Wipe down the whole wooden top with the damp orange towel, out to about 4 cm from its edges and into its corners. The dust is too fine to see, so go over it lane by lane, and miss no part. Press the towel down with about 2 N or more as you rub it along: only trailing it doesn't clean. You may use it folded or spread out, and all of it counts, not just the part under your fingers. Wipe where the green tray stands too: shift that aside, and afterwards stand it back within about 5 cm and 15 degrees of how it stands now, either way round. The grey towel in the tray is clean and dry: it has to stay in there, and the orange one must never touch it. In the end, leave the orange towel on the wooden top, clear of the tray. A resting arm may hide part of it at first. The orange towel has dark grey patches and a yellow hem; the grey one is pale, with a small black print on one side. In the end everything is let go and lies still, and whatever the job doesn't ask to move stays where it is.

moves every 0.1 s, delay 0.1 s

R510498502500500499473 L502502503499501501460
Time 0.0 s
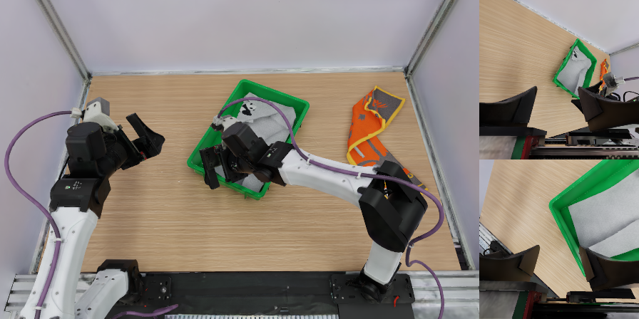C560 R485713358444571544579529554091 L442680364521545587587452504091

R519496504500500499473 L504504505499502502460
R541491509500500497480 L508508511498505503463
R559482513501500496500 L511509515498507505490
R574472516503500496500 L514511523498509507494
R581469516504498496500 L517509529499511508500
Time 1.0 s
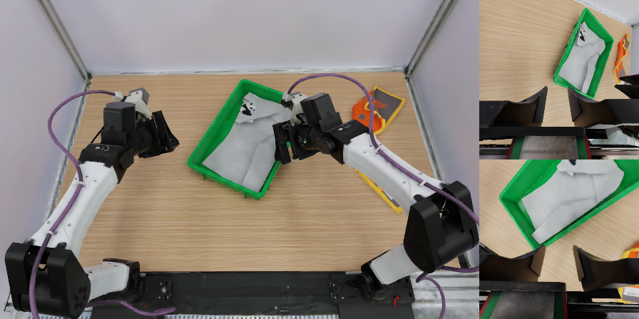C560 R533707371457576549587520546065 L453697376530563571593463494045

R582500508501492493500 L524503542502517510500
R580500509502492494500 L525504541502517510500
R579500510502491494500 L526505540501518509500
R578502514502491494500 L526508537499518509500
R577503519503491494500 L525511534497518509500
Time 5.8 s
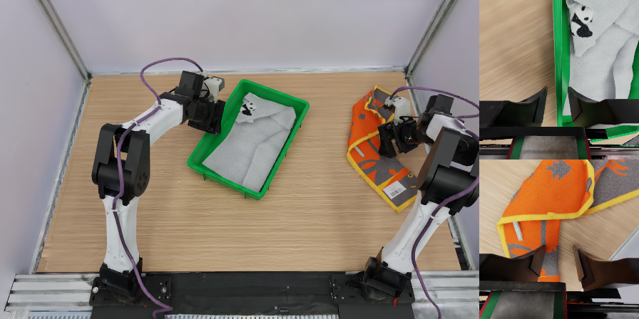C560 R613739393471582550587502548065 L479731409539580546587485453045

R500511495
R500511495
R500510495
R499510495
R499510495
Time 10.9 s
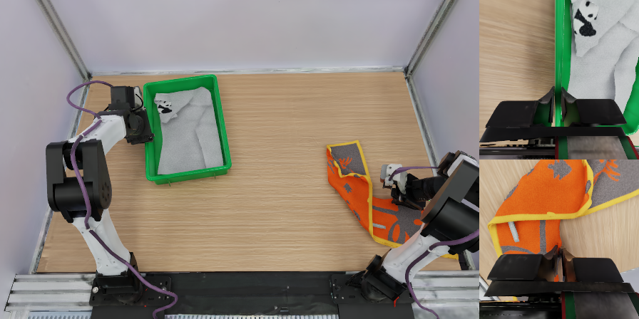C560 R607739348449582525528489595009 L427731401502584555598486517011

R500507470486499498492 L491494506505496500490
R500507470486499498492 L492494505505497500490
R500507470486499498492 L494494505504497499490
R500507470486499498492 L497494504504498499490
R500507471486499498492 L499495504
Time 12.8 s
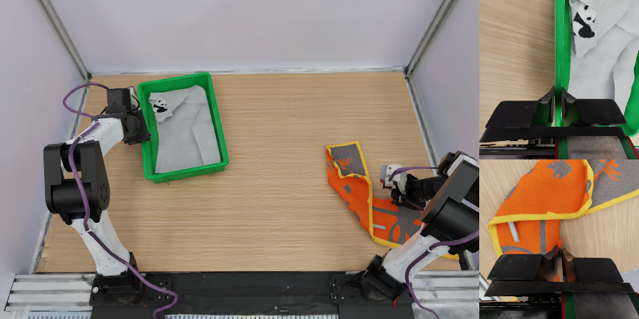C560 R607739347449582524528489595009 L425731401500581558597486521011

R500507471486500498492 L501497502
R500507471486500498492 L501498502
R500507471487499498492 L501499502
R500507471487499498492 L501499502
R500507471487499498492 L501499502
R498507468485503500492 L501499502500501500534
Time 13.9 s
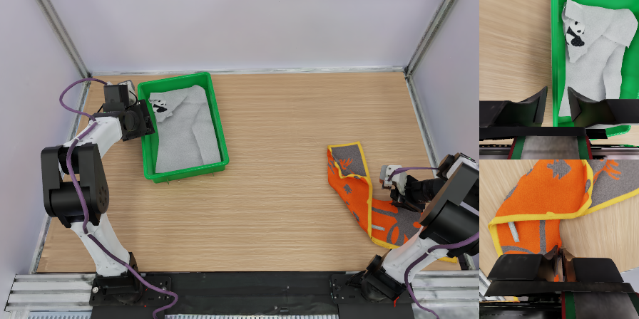C560 R605739346450582526533490594009 L425725405501577564597483520044

R457507501490521507492 L496465481495504502500
R461508505491525506492 L499471472496507502500
R467509502491531506492 L504481456499515502500
R470510501491534506492 L508487447502522502500
R473511499491537506492 L513493438504528502500
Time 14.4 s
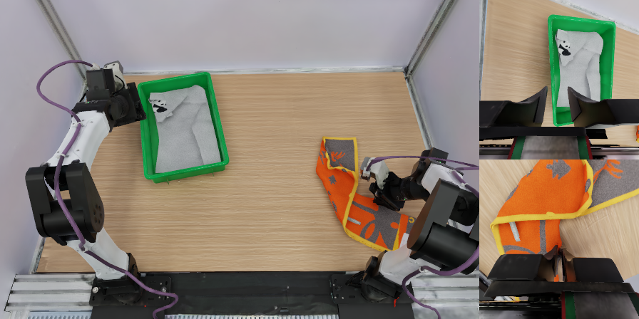C560 R593739349455583534551493585009 L425704401505570572597480513044

R475512497490538507492 L515490441508531503500
R479514492489539507492 L518487445511534503500
R481516488488540508492 L519487447512535503500
R485520474486540507492 L521488448512536502500
R488524462483541506492 L522491446511536502500
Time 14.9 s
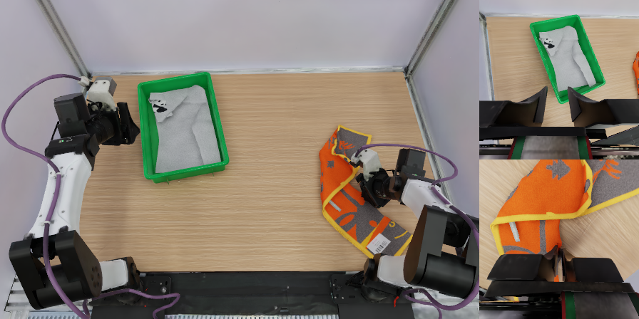C560 R587739353470581549579493560009 L427689381527553581596484479044

R494525453481541505492 L525494443509537501500
R499528446479542504492 L526496441508537500500
R502527445480542503492 L527498444507536499500
R504528444480541502492 L527500446505534498500
R506527445480540501492 L525503456503529496500
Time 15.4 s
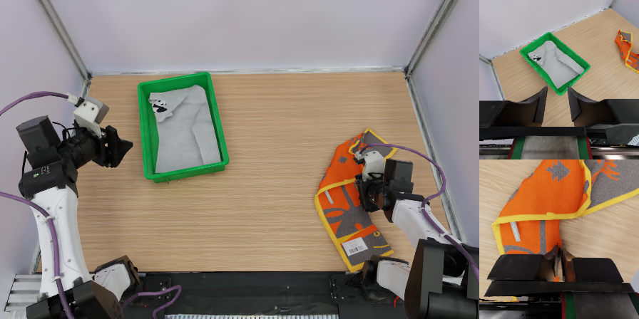C560 R586739350487580559596494528009 L430677364549536579585500447044

R508527445480540500492 L522501465501524495500
R510525455482540500492 L518503476499518495500
R512522463485540499492 L514506484496512495500
R510517483488535501492 L510510490494508494500
R507512501492531502492 L507511494492505494500
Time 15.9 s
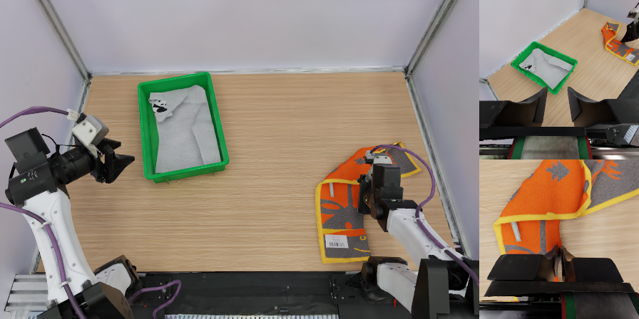C560 R586739347511580560599497487009 L435674353566531569570508429044

R506512516492524502492 L506511495492504494500
R505512525492518501492 L505511496492504494500
R504513534492511501492 L505509496492503494500
R502513541492506501492 L504506496494502495500
R500514545492501501492 L504504495495501497500
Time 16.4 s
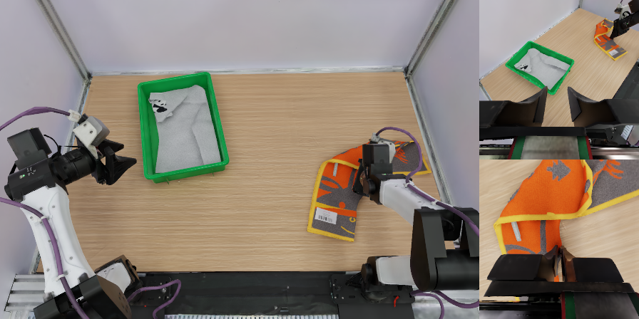C560 R588739359522581554594497465009 L436675353569531565567505426044

R499514547493498502492 L503500495
R498515547493496502492 L502499497
R497517547492495503492 L501498499
R496521546491495503492
R496522545490495504492
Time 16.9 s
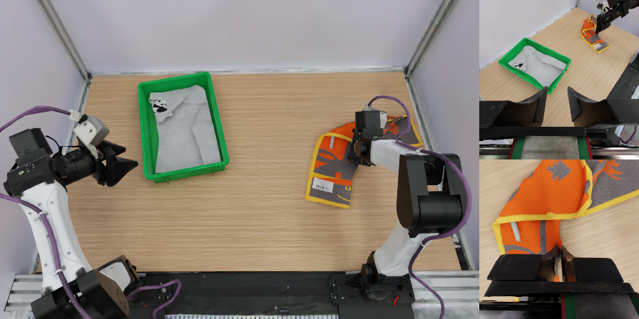C560 R589739386524581554594495466009 L436676352571532563567499426044

R496524544489495504492
R496526543489495504492
R497528542488495503492
R497530540488495503492
R499532536487496503492
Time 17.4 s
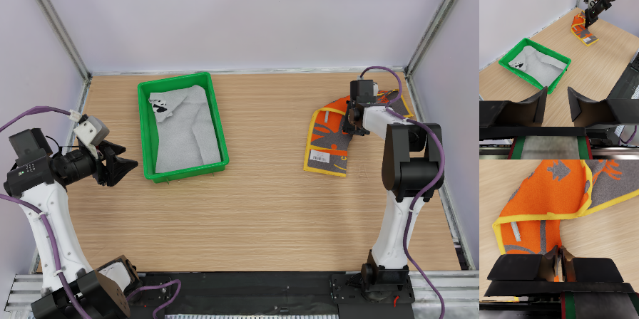C560 R589739409521581555595495470009 L437676352571532563567499426044

R502534531487496503492
R506535517486496503492
R510536504485496503492
R509537490485497502492
R508536481485498502492
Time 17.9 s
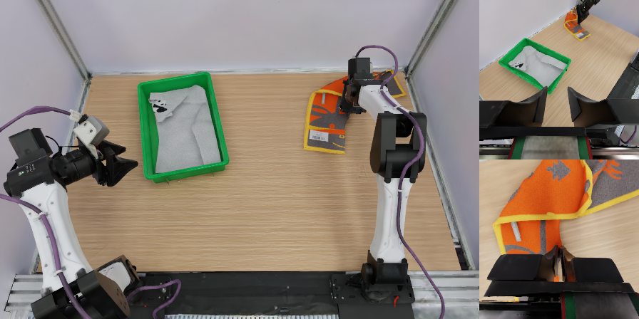C560 R589739430518581556597496475009 L436676352571532563567499426044

R506536477486499501492
R506536476486499501492
R506536476486499501492
R506536476486499501492
R506536476486500501492
R506536476486500500492
R502541458482494501492
R499547440478489502492
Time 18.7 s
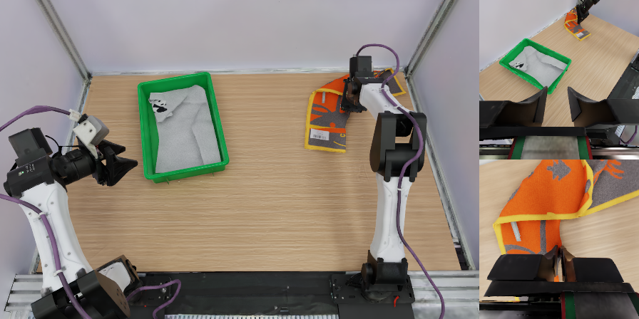C560 R590739431517581556597497476009 L436676352571532563567500426044

R499547432478483503492
R499546428476479503492
R499545428476475503492
R499544426476472503492
R497543425477469503492
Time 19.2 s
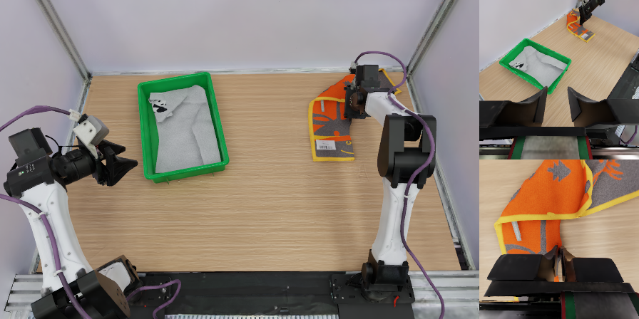C560 R589739425507580560600498491009 L436676352571532563567500426044

R494542425477468504492
R485540430478467504492
R477538435479465505492
R466535443480465505492
R459533450482465505492
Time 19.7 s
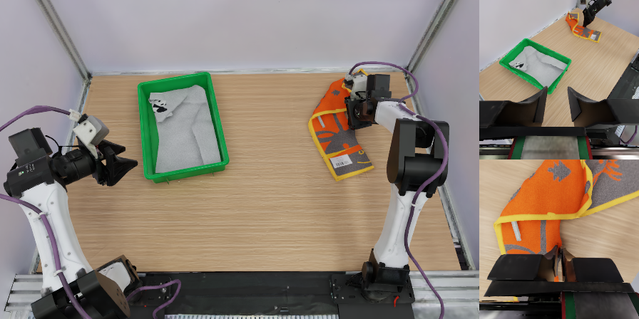C560 R588739416486580559596496528009 L436676352571532563567500426044

R451531455482467504492
R443530459482468504492
R436530462482469505492
R434529466482470505492
R437529470483472504492
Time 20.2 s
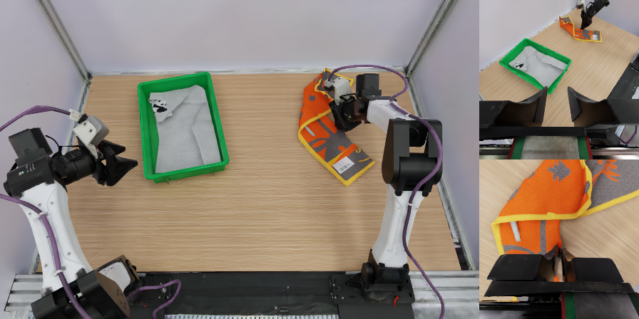C560 R575739415470580552581493558009 L436676352571532563567500426044

R439529473483473503492
R440529476483474503492
R441529478484474502492
R443530479484475501492
R444530479484476501492
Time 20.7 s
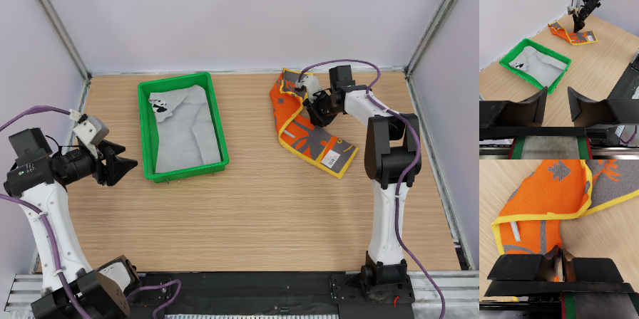C560 R555739420457580541561493579009 L436676352571532563567500426044

R445531479484476500492
R446531479484476500492
R452532474484477499492
R459532468484478499492
R481535449480481497492
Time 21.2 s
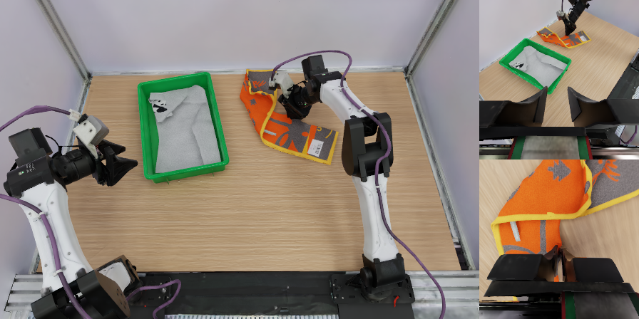C560 R537739425448581529540492592009 L436676352571532563567500426044

R500537434477483496492
R518535423477484495492
R531533415477485494492
R539531413478485494492
R543529416481485494492
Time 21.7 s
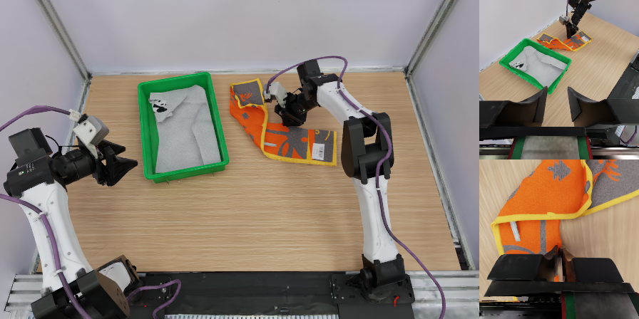C560 R534739415443581517519493598009 L436676352571532563567500426044

R546526419483485494492
R547524420484485493492
R546522422485485493492
R545520421486485493492
R545519419486484493492
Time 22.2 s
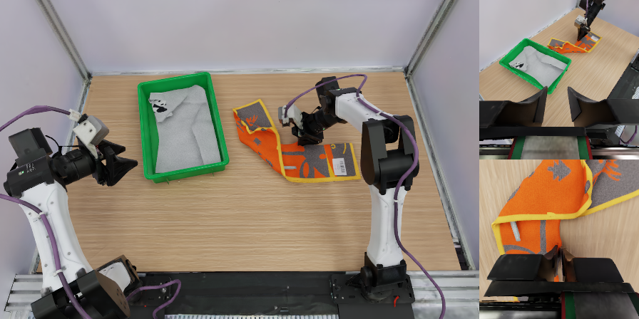C560 R545739396441581506501493600009 L436676352571532563567500426044

R544517418486484493492
R542516418486483493492
R540514418486483493492
R537513416486482493492
R534512415486482493492
